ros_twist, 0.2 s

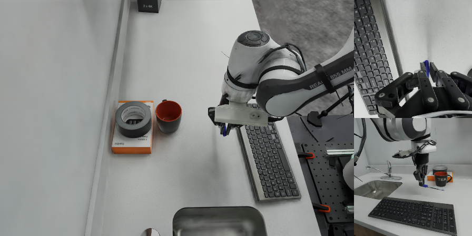R 490 -106 89, 7 7 -100, 99 -13 6, 11. Camera 665 405 865, -3 -59 -81, -100 5 0

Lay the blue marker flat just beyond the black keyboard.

twist: {linear: {x: -0.013, y: 0.017, z: -0.088}, angular: {x: -0.19, y: 0.20, z: 0.25}}
gripper: {position: 0.000}
